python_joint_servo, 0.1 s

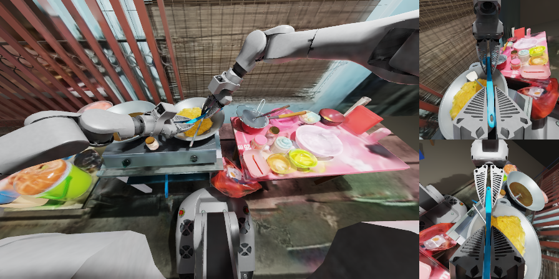R joints 47 -42 -106 -91 33 3 57, 517 41 212, -6 56 -82, 77 55 32, 15. L joints 90 81 -28 -144 -52 33 -9, 466 111 211, 60 -56 -57, -79 -51 -32, 20. Base. Head 0 54. Camera 55 23 619, 60 -1 -80, -3 -100 -1
right.servo_j([0.819, -0.724, -1.854, -1.592, 0.574, 0.051, 0.997])
right.gripper.move(0.015)
left.servo_j([1.573, 1.406, -0.493, -2.507, -0.900, 0.568, -0.158])
left.gripper.move(0.020)
base.move(0.000, 0.000, 0.000)
head.move(0.000, 0.938)

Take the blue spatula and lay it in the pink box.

right.servo_j([0.819, -0.721, -1.853, -1.584, 0.574, 0.052, 1.000])
right.gripper.move(0.009)
left.gripper.move(0.015)
head.move(0.000, 0.935)
